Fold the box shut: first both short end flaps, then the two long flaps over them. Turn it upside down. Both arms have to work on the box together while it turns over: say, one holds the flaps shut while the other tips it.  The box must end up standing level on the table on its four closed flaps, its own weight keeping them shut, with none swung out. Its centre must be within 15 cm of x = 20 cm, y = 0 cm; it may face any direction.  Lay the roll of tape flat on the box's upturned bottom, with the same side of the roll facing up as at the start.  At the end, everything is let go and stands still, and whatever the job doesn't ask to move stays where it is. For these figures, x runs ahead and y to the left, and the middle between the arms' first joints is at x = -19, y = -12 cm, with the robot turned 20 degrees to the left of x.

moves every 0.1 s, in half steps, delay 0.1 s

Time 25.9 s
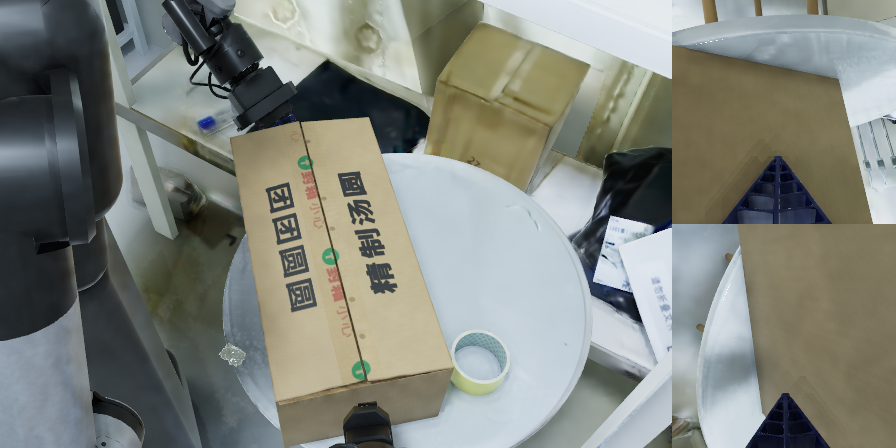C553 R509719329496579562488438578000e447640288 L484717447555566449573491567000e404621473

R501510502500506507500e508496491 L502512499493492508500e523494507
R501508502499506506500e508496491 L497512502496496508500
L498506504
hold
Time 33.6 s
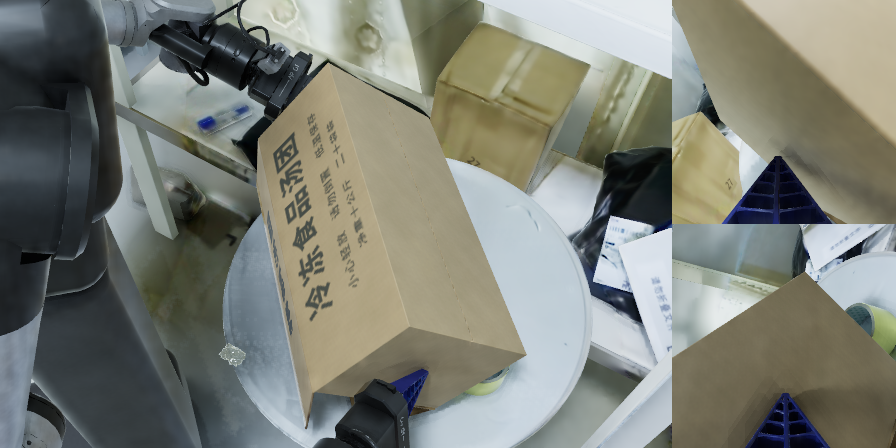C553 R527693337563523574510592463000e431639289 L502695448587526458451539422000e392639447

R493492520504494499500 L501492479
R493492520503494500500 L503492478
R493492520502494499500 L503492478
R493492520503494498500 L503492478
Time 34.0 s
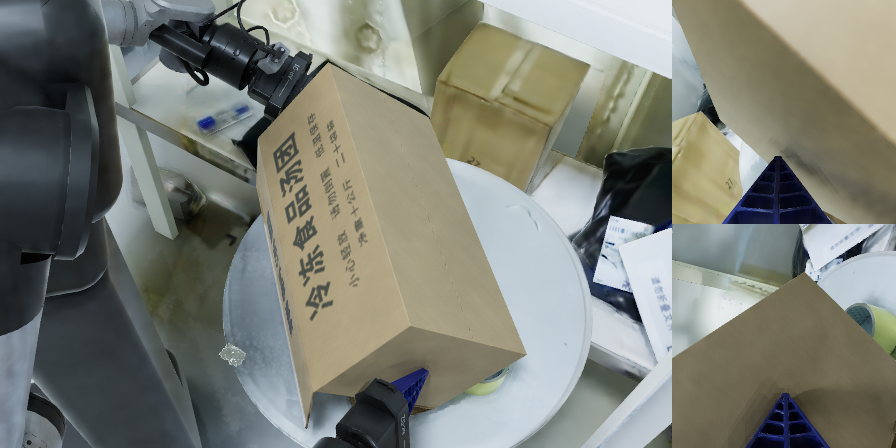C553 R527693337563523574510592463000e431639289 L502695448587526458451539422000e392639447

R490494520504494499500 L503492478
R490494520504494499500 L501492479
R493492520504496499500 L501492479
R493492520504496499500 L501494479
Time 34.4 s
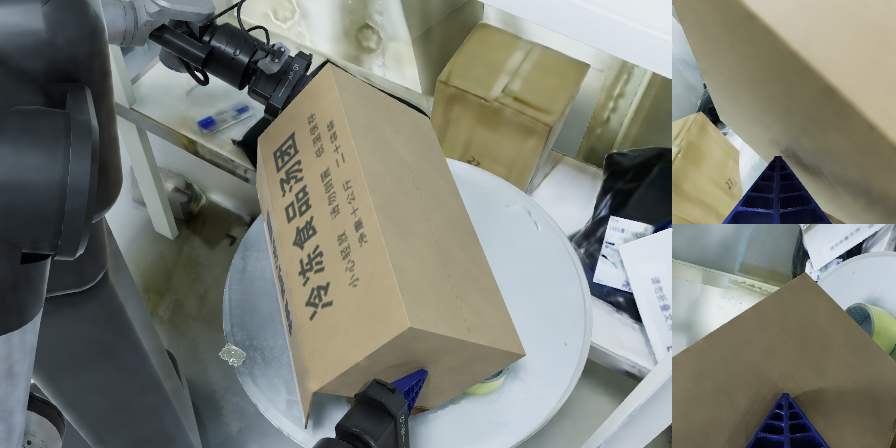C553 R527693337563523574510592462000e431639289 L502695448587526458451539422000e392639447

R493490520504494499500 L503494478
R493490520504494499500 L503492478
R493492520504494499500 L503492478
R493492520504494499500 L503492478
R493492520503494500500 L503494478
R493490520504494499500 L503494478
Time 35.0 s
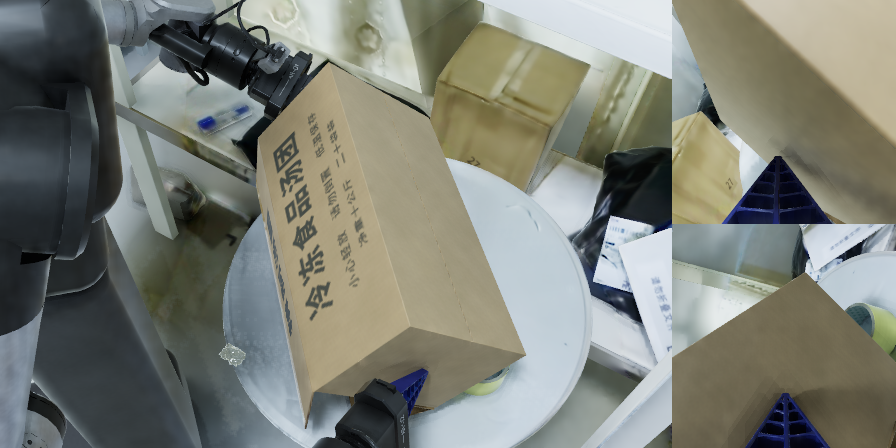C553 R527693337563523574510592463000e431639289 L502695448587526458451539422000e392639447

R493492520503494498500 L501494479
R492494519 L501494479
R493492520 L501494479
R493492520 L503492478
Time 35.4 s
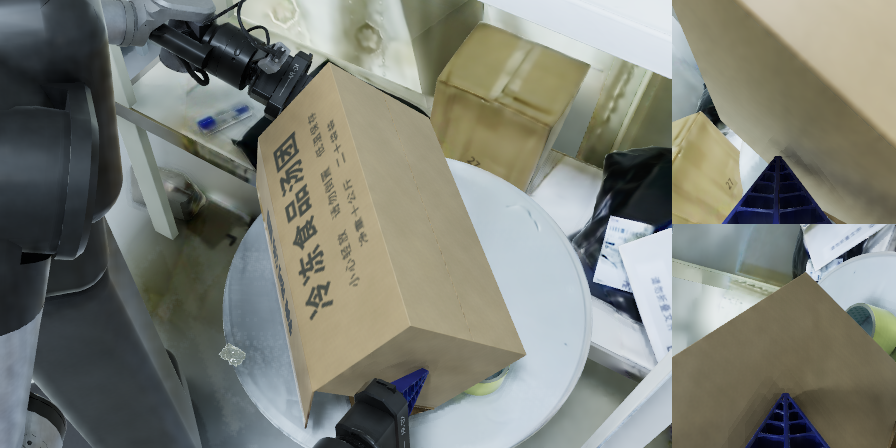C553 R527693337563523574510592463000e431639289 L502695448587526458451539422000e393639447

R492504519 L500506477
R491518517 L499518478
R491522517 L497524480
R491522517 L497522480
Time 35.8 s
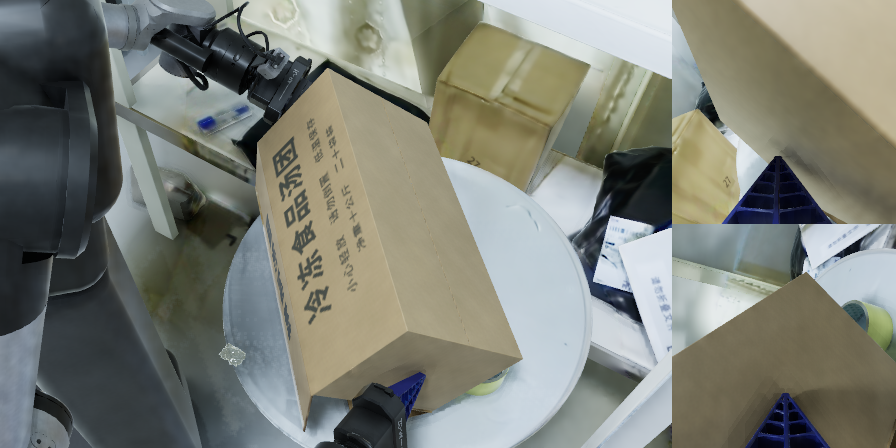C553 R526696337563523574511592462000e432639290 L502698448587526458451540423000e394640447

R481520515 L490520477
R474516512504496502500e501498494 L483522478497504502500
R463514514504494505500e493494490 L467526477496502505500
R451518512501492504500 L459524473496502505500
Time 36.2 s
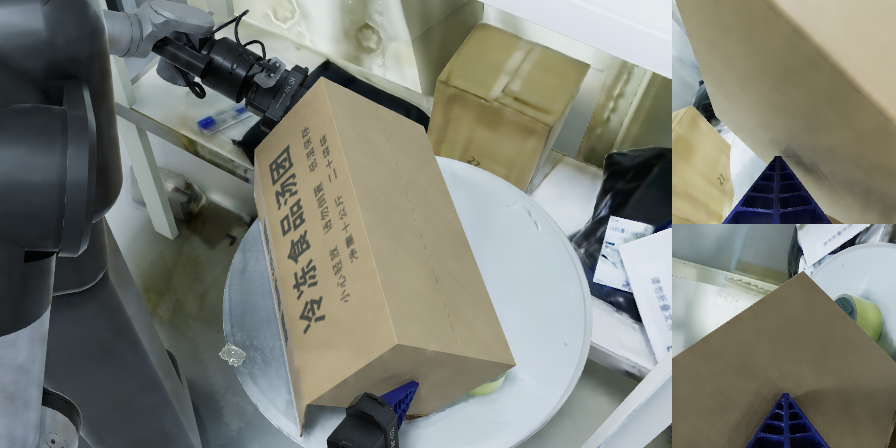C553 R524701336563523574510592463000e433640290 L499702447587525457450539422000e396641446

R443512508501492504500 L449518473496502505500
R436508506502494503500 L448512472496502505500
R432506507502494503500 L442508471
R431506505502494503500 L440508471497504502500
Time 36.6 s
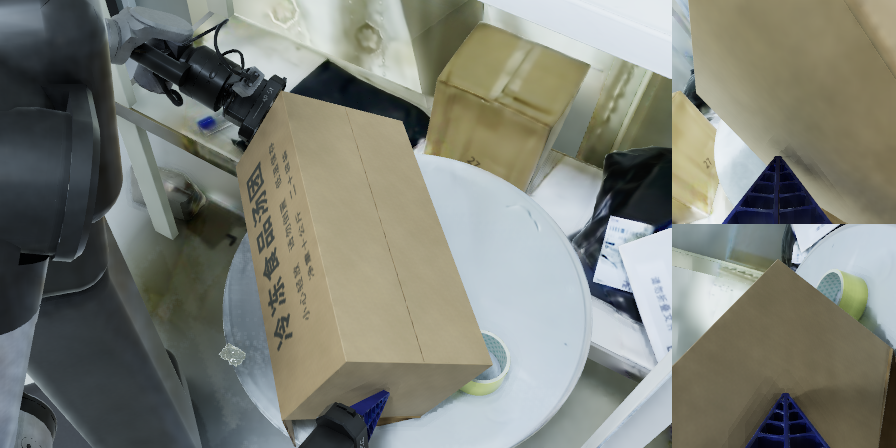C553 R514704334561525575509592462000e428638289 L489706445586528458450536421000e389640443

R430508504502494503500 L438510469496502505500
R430510504501494504500 L440512468495502506500
R431514502502494506500 L443516468493502508500
R432518504500492507500 L444518470493502508500
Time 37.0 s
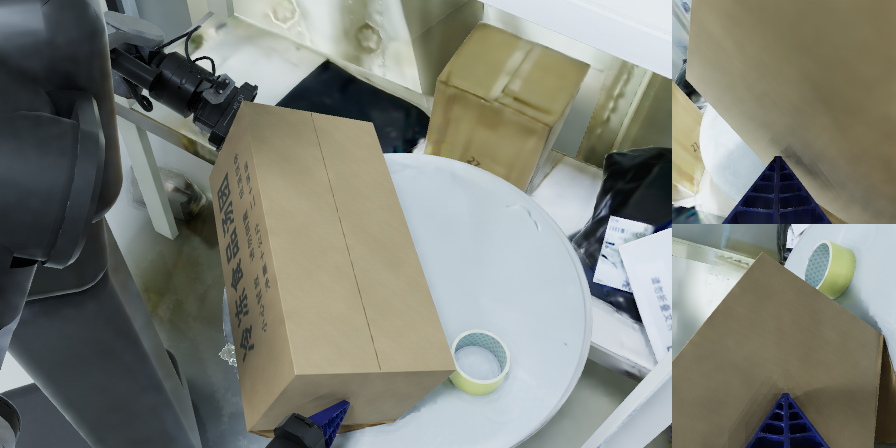C553 R501706332559527576507592461000e422636289 L477708443586531459450533420000e381638440

R437524503500492510500 L447522470493500510500
R437526503500490510500 L450526471493498513500
R440532503500488510500 L454532470492498516500
R442536504501488512500 L457536470491498517500
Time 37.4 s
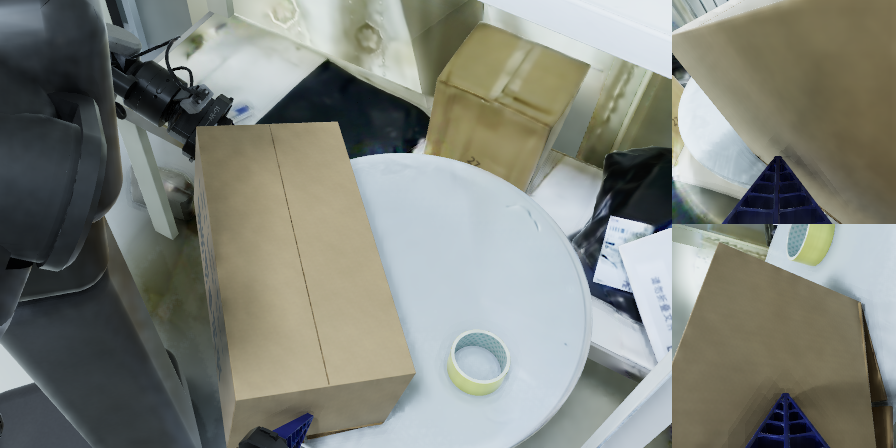C553 R489712330554533578503591460000e419634288 L466714440584538461450525417000e376636438

R480520513500494510500 L505520484487502520500
R511502524500498507500 L552504495484506522500
R517492525 L560490497490508513500e532506536
R515492523504498502500 L555492493490508513500e537506535
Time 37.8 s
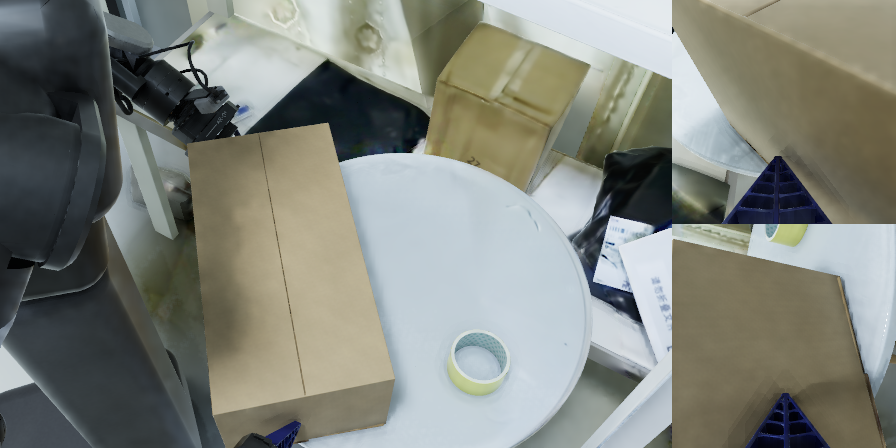C553 R487716330550537578497591458000e421634287 L468719441578547458448510415000e377635443

R522494526504498505500 L563494497485506519500
R518492527 L556492495491506514500
R519494525502498503500 L552494493492506516500
R522494526504498505500 L560498492487506523500
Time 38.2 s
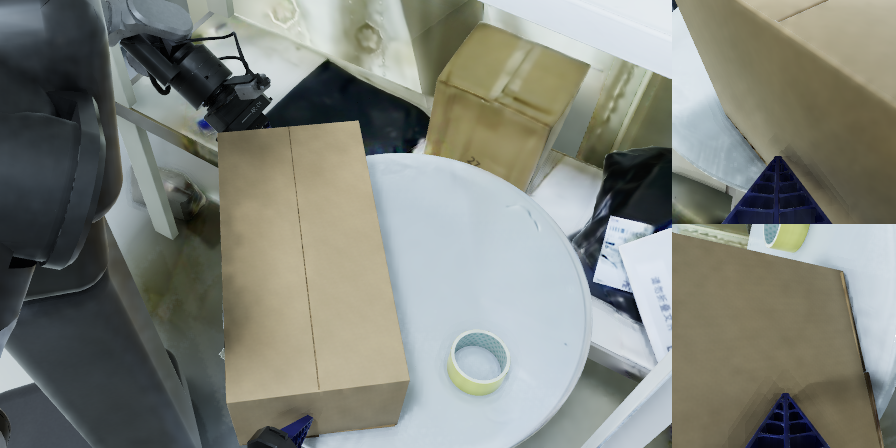C553 R491716331550539577493591458000e422635287 L479718444571554454447497415000e386635452

R519490528 L556492495491506514500
R518494527504498502500 L546496490492506516500
R518494524 L540502490492506519500
R518492524504498502500 L546494490493506513500
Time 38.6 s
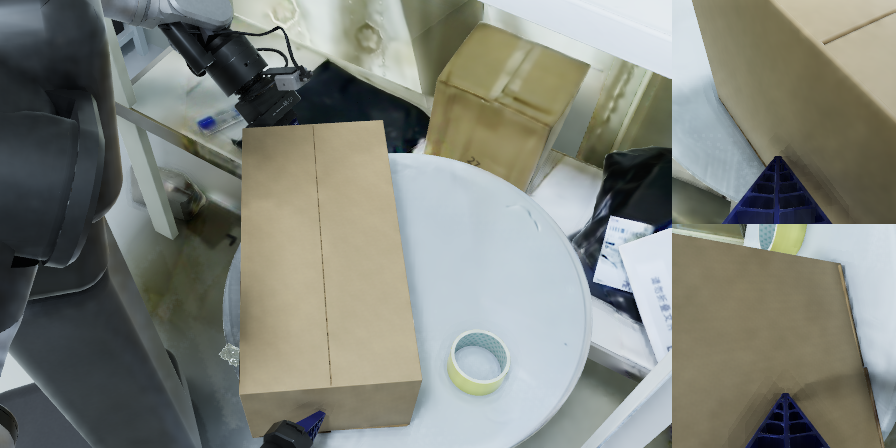C553 R495716333550540577490591459000e424635286 L490718446562561451448485416000e398633459

R513492523 L530498487493504510500
R506492511e509496486 L512498496495504506500
R502492499e509494483 L500496500497504502500
R498496494 L498498507
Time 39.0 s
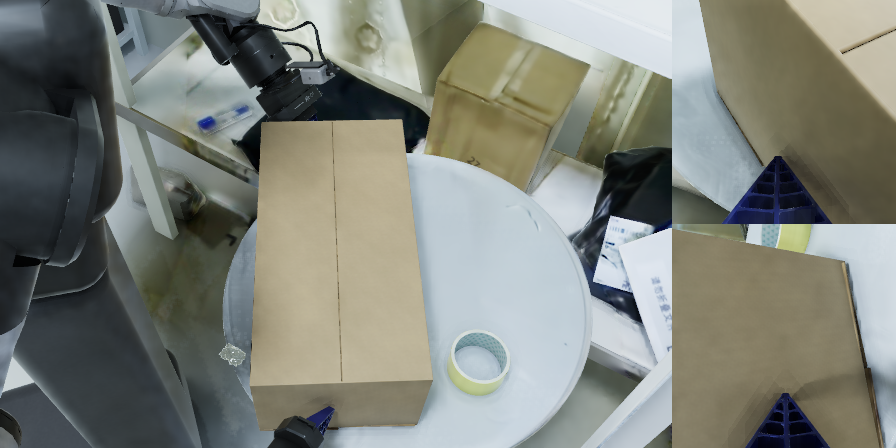C553 R498715334549540577489591460000e425635285 L495718447558563448449479417000e407633462

R500496490 L500498513
R505496486 L502496516
R505498486 L501496517
R505498486 L502496519
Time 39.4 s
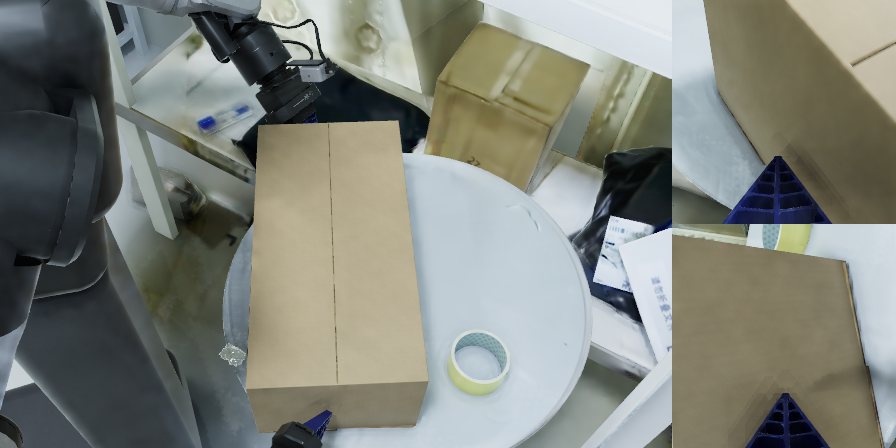C553 R497715332548539578490591460000e426635284 L495718448557563447448478418000e408632462

R505498486 L502498519
R506496488 L502498516
R504496495 L501498512
R502498496 L500498507
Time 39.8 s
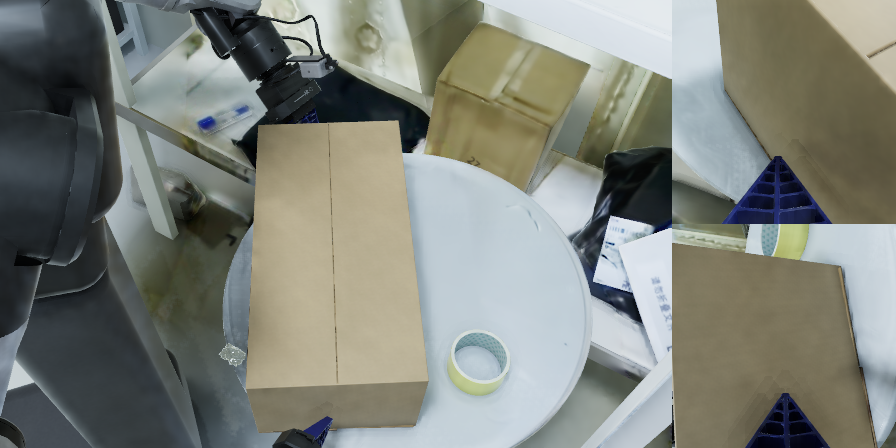C553 R497715330548539578490591460000e427635283 L495718450557563447448478418000e409632463

R503498498 L502498506
R503498498 L502498506
L501498504
hold
hold
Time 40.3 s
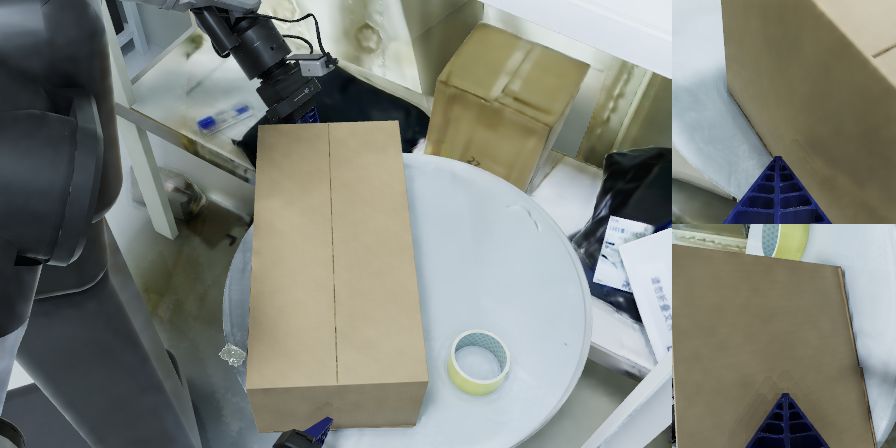C553 R497715330548539578490591460000e427634282 L495717451557563447448479417000e409632463

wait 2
R518480491486494498514 L488490501
R538462484470486498507 L478480504
R543448484467480493506 L472478506
R539448488468480494500 L474478505
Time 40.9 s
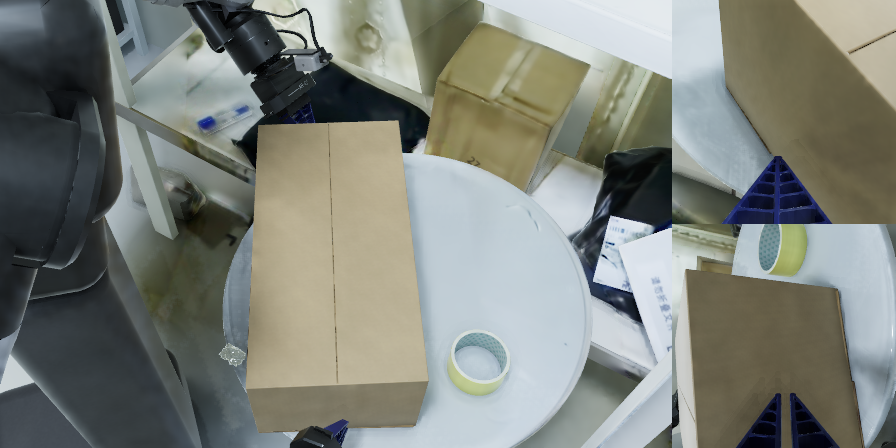C553 R503710327544550575493585448008e427630276 L492715452557563447448479418000e405630464

R537452486468482494507 L474480505
R540450490468482494506 L474478505
R545456496468482494508 L472476503
R551458501468480494506 L472476503
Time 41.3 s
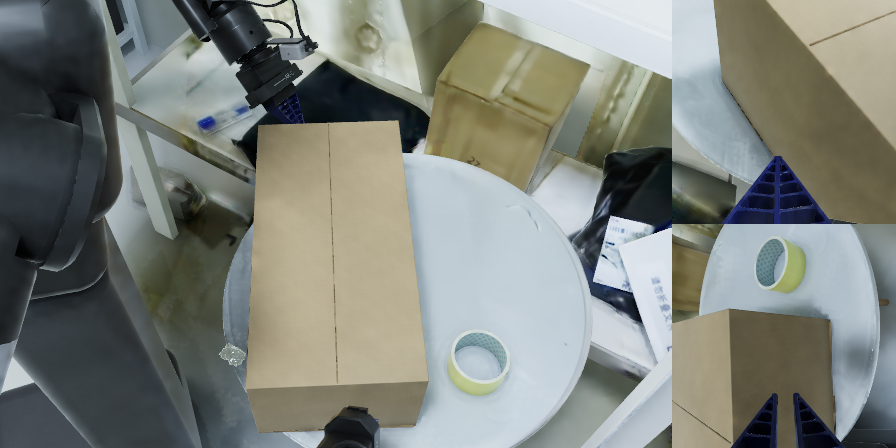C553 R513700323537568563504567426017e437619262 L485709453557563447448479418000e396627467

R557468519471482495508 L473478501
R563478530474482495506 L473478498
R545486529482486496500 L478482497
R549486525481488495506 L479482499
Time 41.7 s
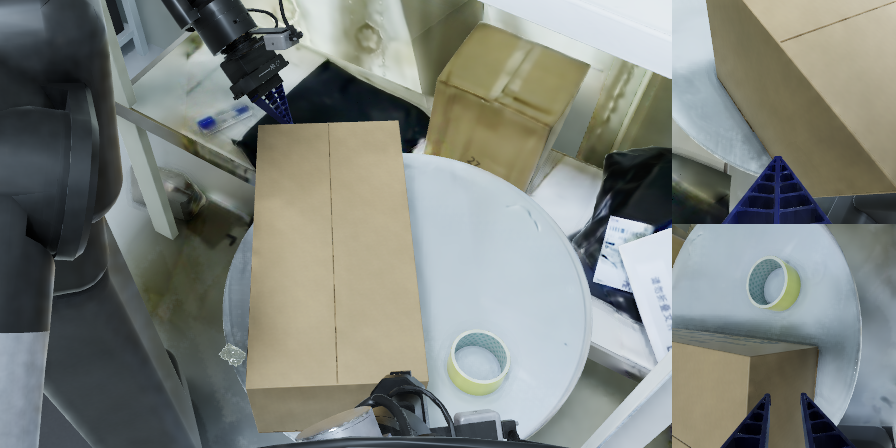C553 R524695325532578554513553416024e451615258 L481705453557563447447479418000e390624468

R553492530476486498506 L478478497
R556486530482488496500 L480482497
R552494531479488496506 L478478497499498498514
R554502531472486496506 L473474498499494498508
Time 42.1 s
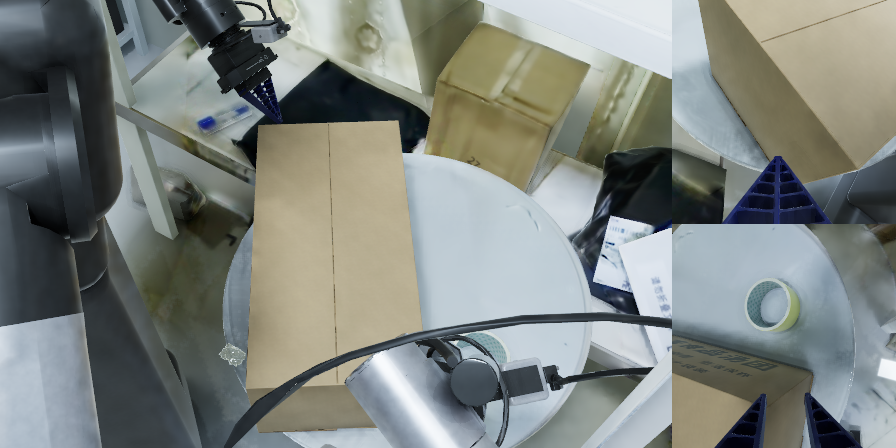C553 R535693330530585544521539410031e465617263 L476701452558562447448479418002e384620468

R544498534482488496500 L479482499500494497500
R535514536482490499505 L481476495500484493518
R533530543473488498505 L476466495499472488520
R526516541483490498500 L478476491500480493511
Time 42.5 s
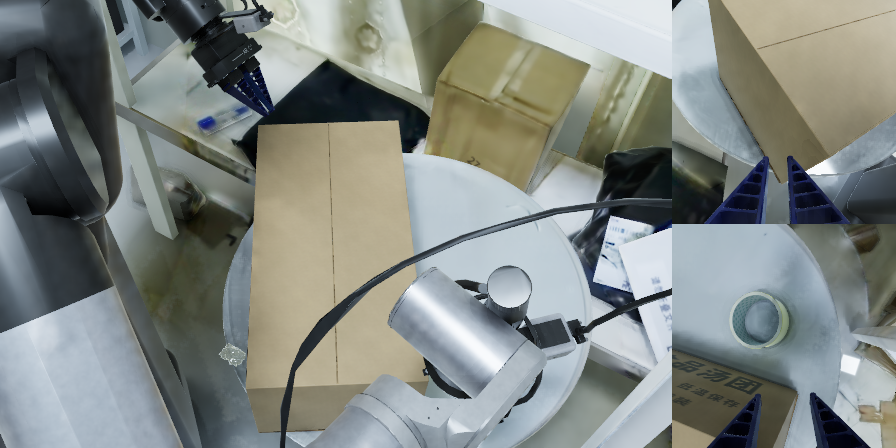C553 R545696338528591529531520407039e480620275 L471695452567559455457481412025e374616464

R522522536483490498505 L481476495500478493523
R531536537475488497500 L480466497499472488522e435490439
R520526540483488498500 L480478493497480492511e451496446
R521534527487492500500 L489480499500484493514
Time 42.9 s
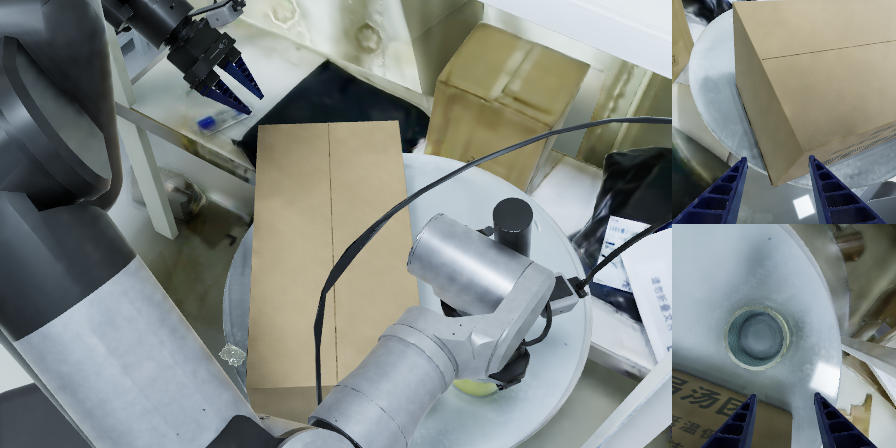C553 R550701346528594519538508408044e488623288 L467690451576555465470482406048e362614456

R524548522484494499500 L491480502501484494513
R519542525489494499500 L488486497499486496507
R515538513 L494492499500494497500
R512536506
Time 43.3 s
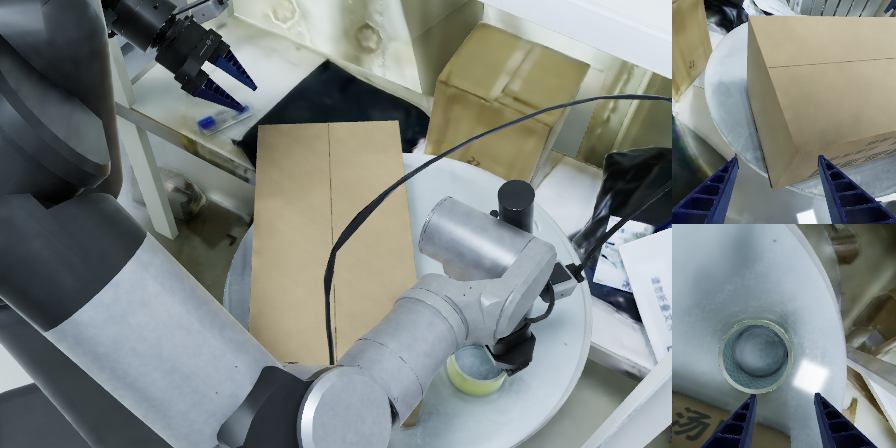C553 R554710350528595513542500409044e492625298 L465687451580552472477483404060e358613450

R508532504
R508526504
R507520502
R505516504
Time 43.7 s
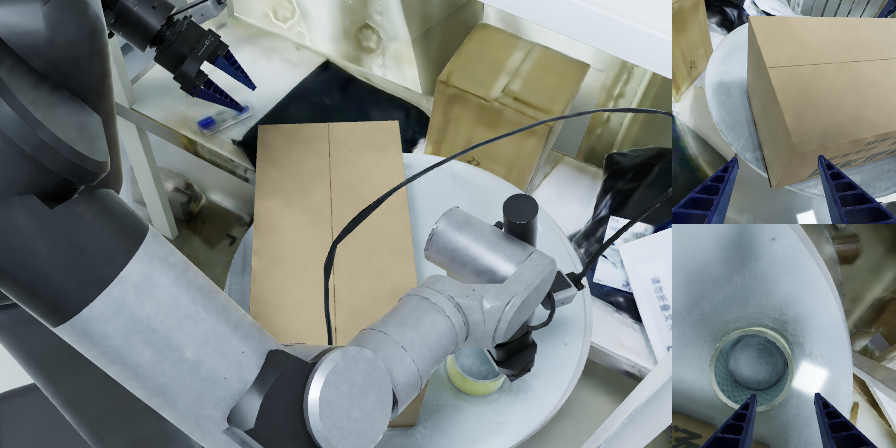C553 R555715351528595513541500409044e492626302 L465687451580552472477483404060e357613450

R505514504 L500498500
R504512502
R504512502
R502512503
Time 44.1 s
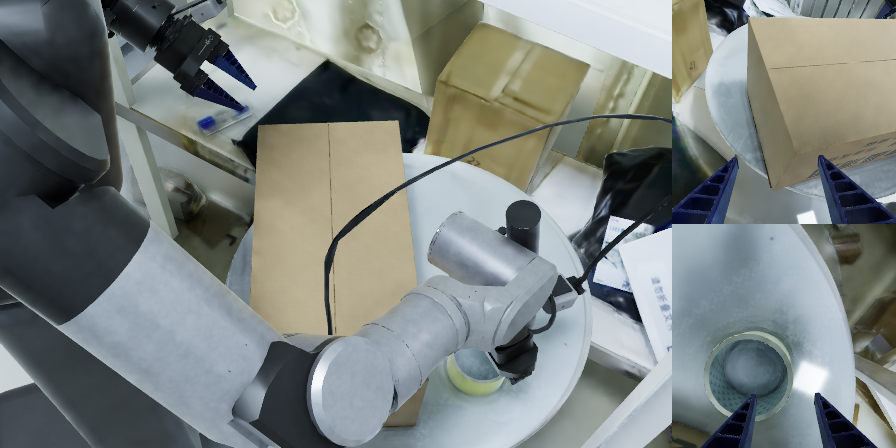C553 R556717351528595513541500409044e493626304 L465686451581552472477484404060e357613450

R502510503
R501506502
hold
hold
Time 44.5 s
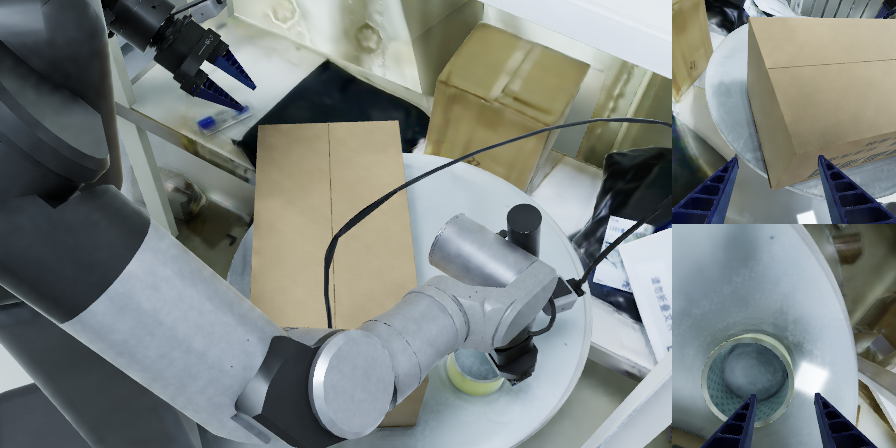C553 R557719351528595513541500409044e493626306 L465686451581552472477483404060e357612450

hold
R507528500
R512556496
R506556491
R502544493
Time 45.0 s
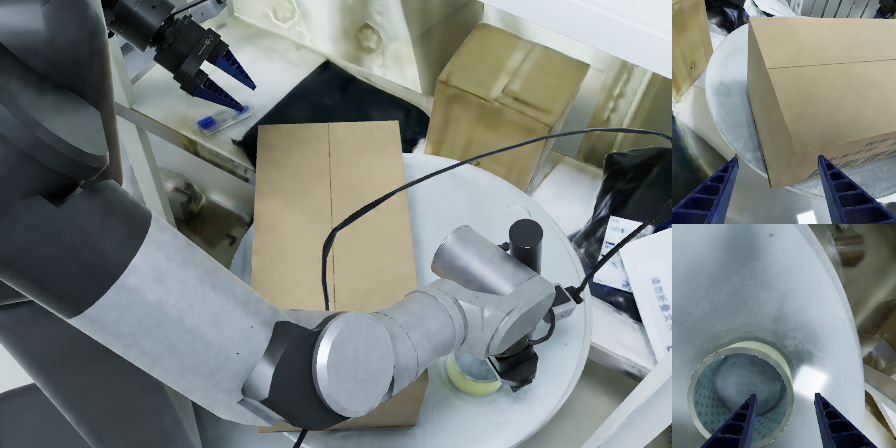C553 R558726351528595513542500409044e493627311 L465686451581552472477483404060e357612450

R502538499
R499536498
R499520496498502501460
R500504497500502500460
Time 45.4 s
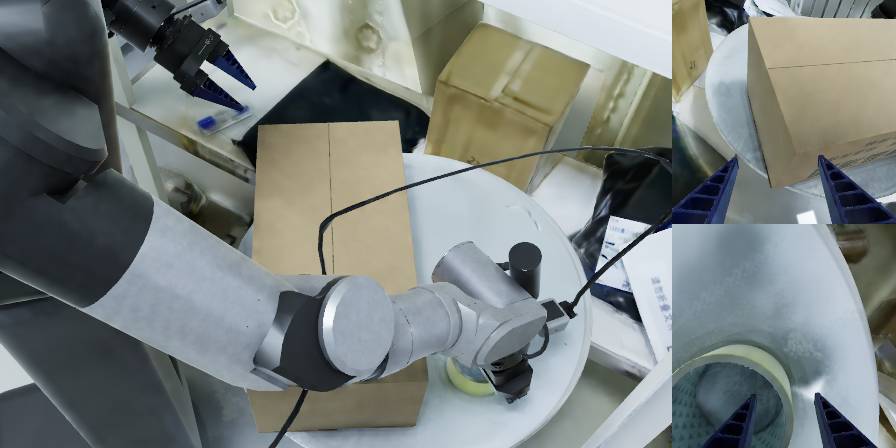C553 R558733351528595513542500409036e493627318 L465686451581552472477483404060e357612450

R503498500502502499472
R500500500500502500492
R499502498498500501494
R499502498500500500494
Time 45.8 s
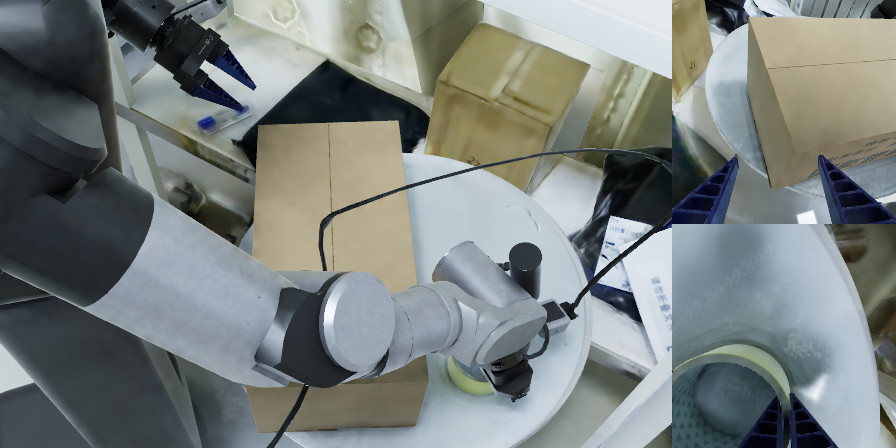C553 R559733351528595513541500409008e494627319 L465686451581552472477483404060e357612450

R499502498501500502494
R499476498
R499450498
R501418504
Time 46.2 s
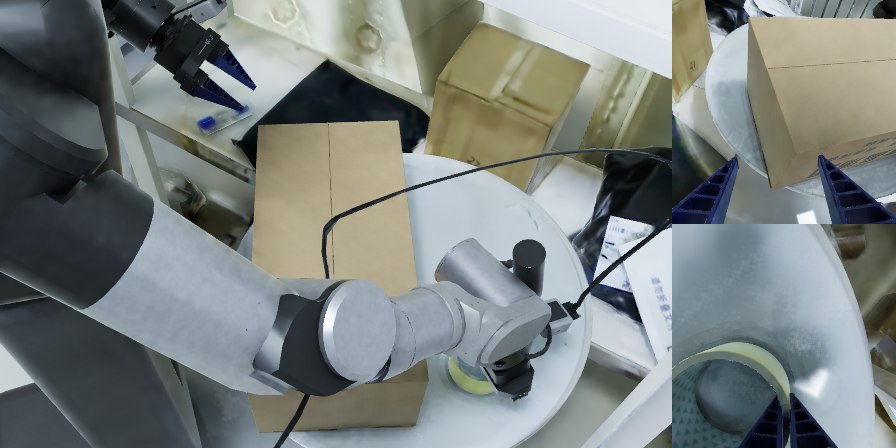C553 R558729350528595512540500409007e494626314 L465686451581552472477483404060e357612450

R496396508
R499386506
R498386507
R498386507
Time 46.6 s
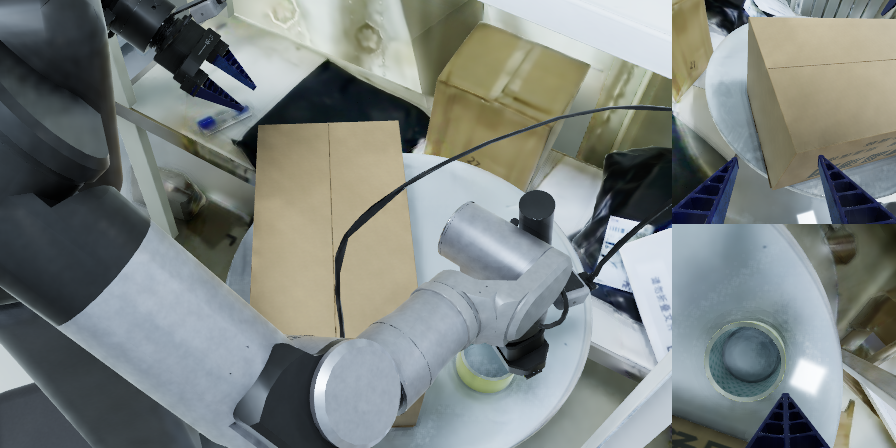C553 R558709349527595512541500409000e494624302 L465686451581552472477483404060e357612450

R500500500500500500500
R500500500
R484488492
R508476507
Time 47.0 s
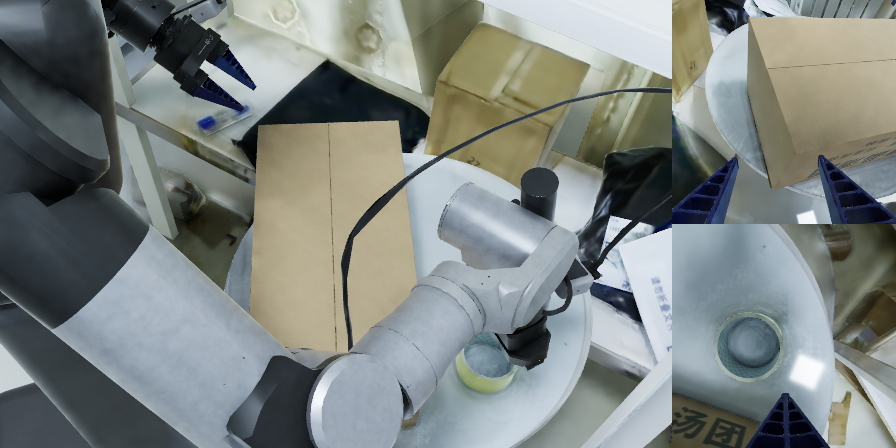C553 R556703348527596511540499408000e494623299 L465686451581552472477483404060e357612450

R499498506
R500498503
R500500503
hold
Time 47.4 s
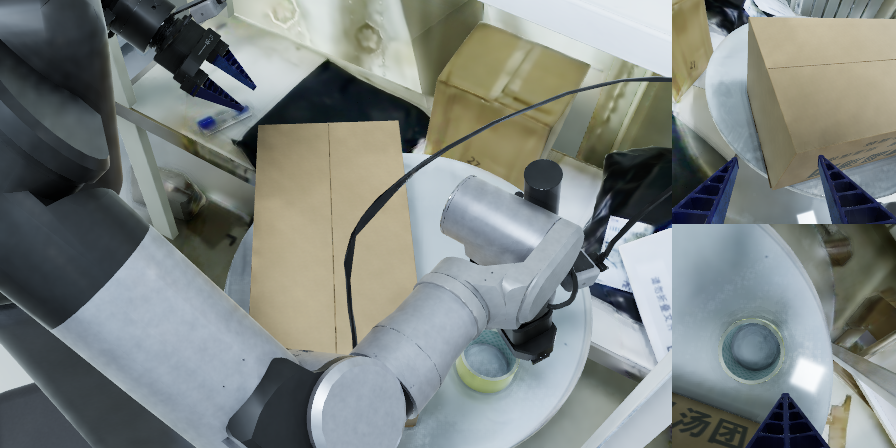C553 R557701349527595512540499409000e495622298 L465686451581552472477483404060e357612450

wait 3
R510526507504500495523
R519554515507498490523
R508550504504500495516
R508550501501500494525
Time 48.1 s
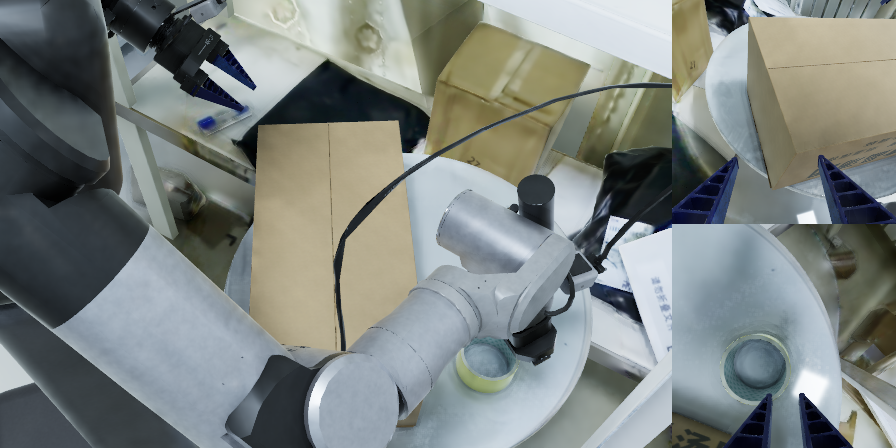C553 R559708351531594515541501409023e493625301 L465686451581552472477483404060e357612450

R519560508504498489523
R506550505504500495512
R500552493
R503564498
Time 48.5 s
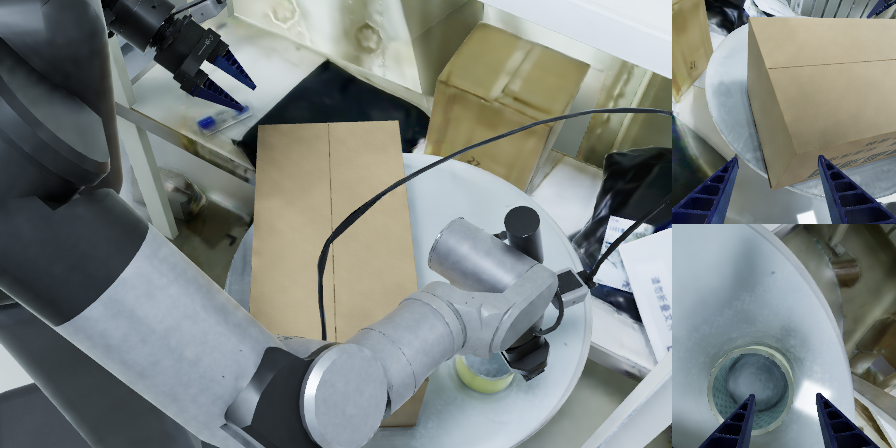C553 R562717353536592518542501409046e491627304 L465686451581552472477483404060e357612450

R500552497
R499542496
R502544499
R498550497
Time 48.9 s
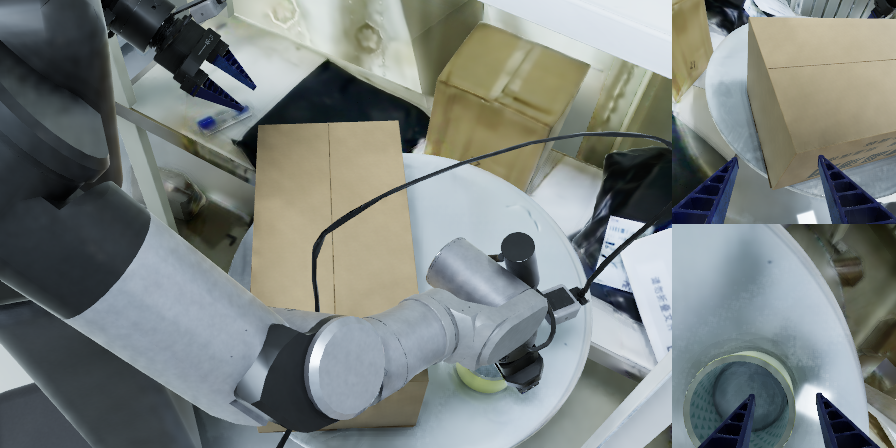C553 R563727353536591518542501409046e491628312 L465686451581552472477483404060e357612450

R498546494
R499526496499500498460
R501508494500502500460
R502500496500500500469
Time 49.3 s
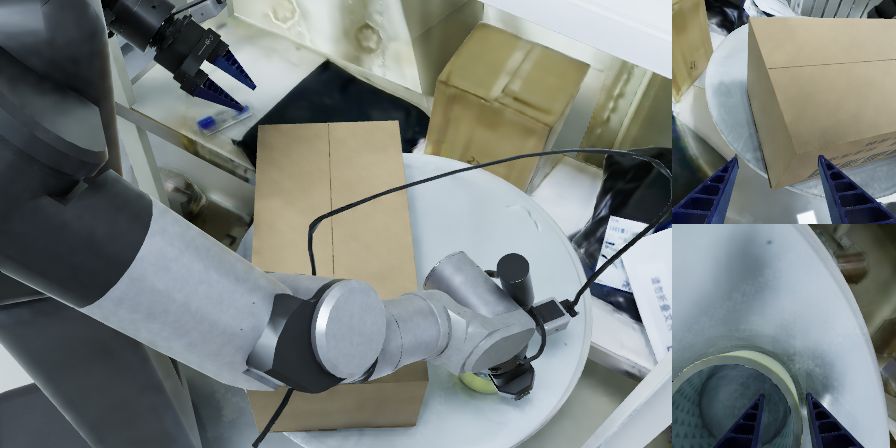C553 R562735353536591518542501409021e492628319 L465686451581552472477483404060e357612450

R502500499500500500490
R500500500500500500493
R500500497500500500494
R500500500500500500494
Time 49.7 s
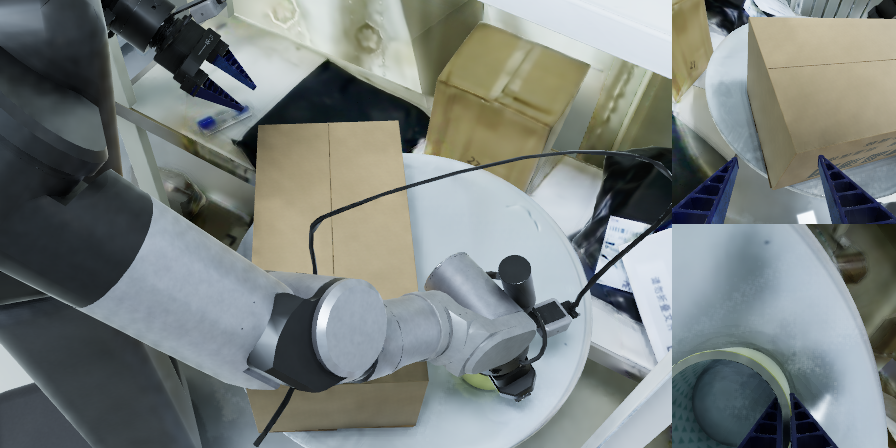C553 R562735353536591518542501409007e492628318 L465686451581552472477483404060e357612450

R499478498
R500454497
R501432502
R496418505
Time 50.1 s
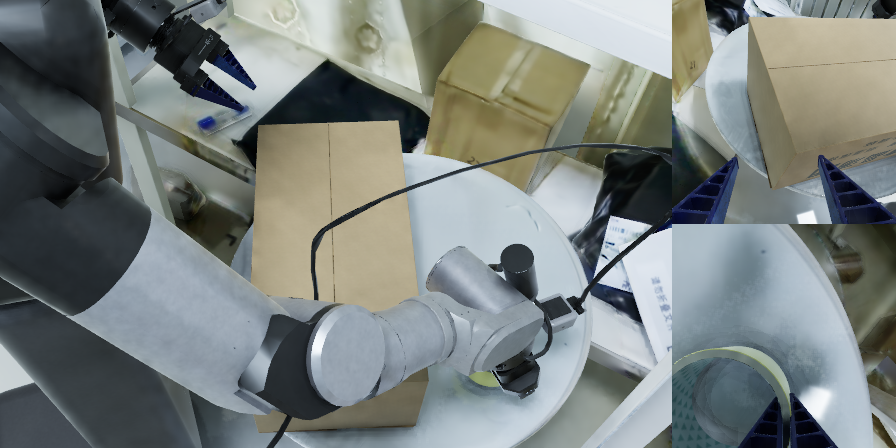C553 R562728352536592517541501409007e491628312 L465686451581552472477483404060e357612450

R498412504
R498412504
R498414504
R497414502
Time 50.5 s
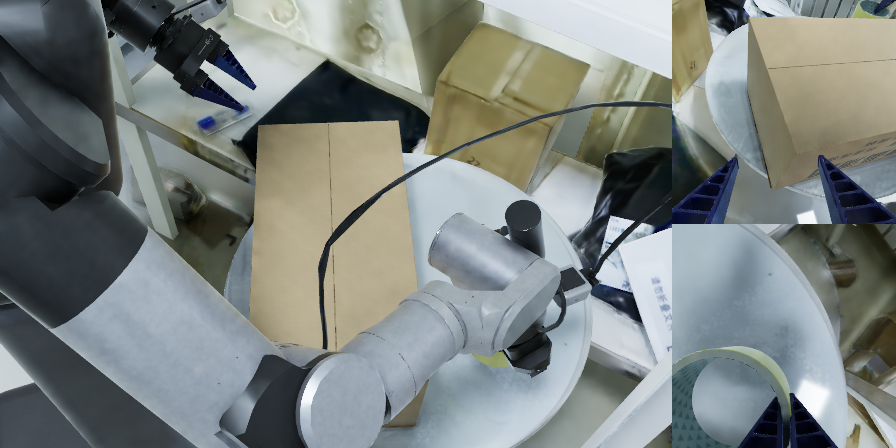C553 R562710352536592517542501409007e491626301 L465686451581552472477483404060e357612450

R498412501
R498412501
R500448503
R504482505
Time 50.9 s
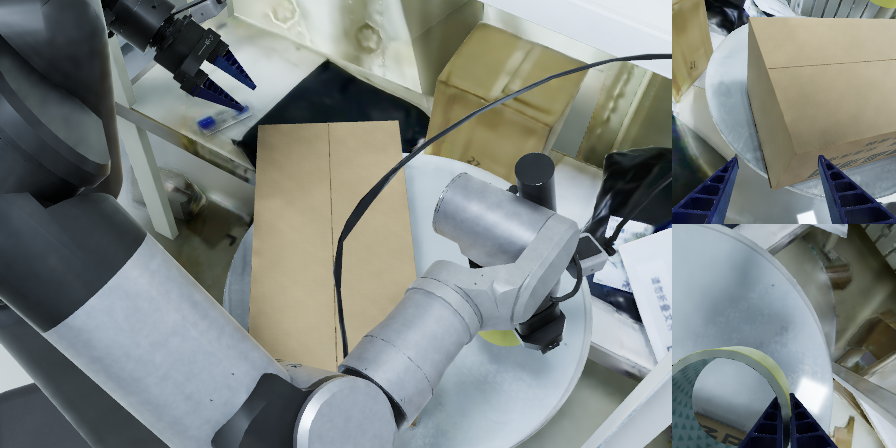C553 R561694352536592517542501409007e493623295 L465686451581552472477483404060e357612450

hold
hold
R487464510500492500494
R477428520500484500494
R463440528500484497494
